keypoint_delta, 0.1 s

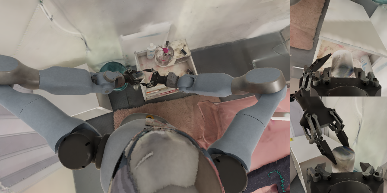R -25 913 276, -86 43 27, 29 0 96, 84. L -36 890 276, 52 77 37, -58 0 82, 57. Camera 1684, 0 99 16, 100 0 0

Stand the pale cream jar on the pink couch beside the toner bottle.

R496502501512500540488500461 L500500500524500466476500534
